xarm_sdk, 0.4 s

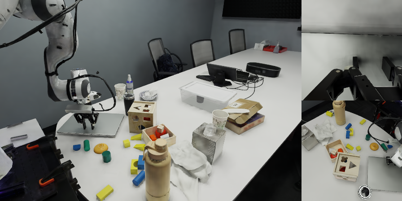R 423 280 31, -1 -3 -100, -71 70 -1, 44. Camera 126 -650 646, 57 69 -44, 77 -64 -1
arm.set_servo_cartesian([423.0, 279.5, 31.0, -179.5, -1.5, -134.5])
arm.set_gripper_position(425)

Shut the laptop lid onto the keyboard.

arm.set_servo_cartesian([420.2, 283.3, 30.9, -180.1, -0.3, -135.9])
